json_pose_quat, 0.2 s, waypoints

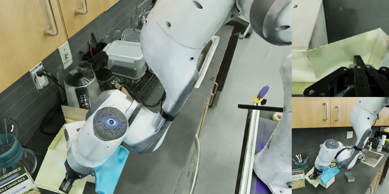R 572 289 144, 46 4 -89, -8 100 1, 0. Camera 241 528 801, 26 -67 -69, -93 -36 0
{"arm": {"position": [0.572, 0.289, 0.144], "rotation": [0.239, -0.037, 0.970, 0.012], "gripper": 0.000}}

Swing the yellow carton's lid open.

{"arm": {"position": [0.578, 0.292, 0.139], "rotation": [0.240, -0.038, 0.970, 0.013]}}
